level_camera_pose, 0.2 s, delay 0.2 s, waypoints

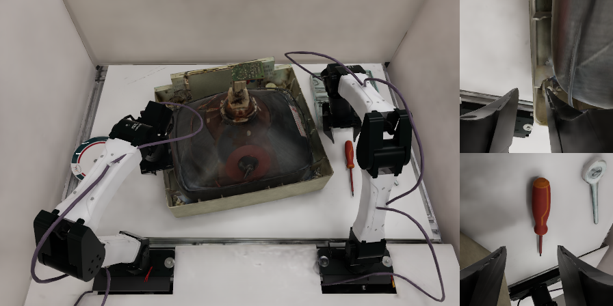R 350 876 540, 35 94 -6, 93 -35 -10, 57. L -202 804 397, -8 94 32, 98 1 20, 34. Camera 964, -1 87 48, 100 1 0
R587719385535594494593465490057 L450701349492594532598501520034

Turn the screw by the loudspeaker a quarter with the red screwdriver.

R588722382541590488590458491056 L450701349492594532598501521035
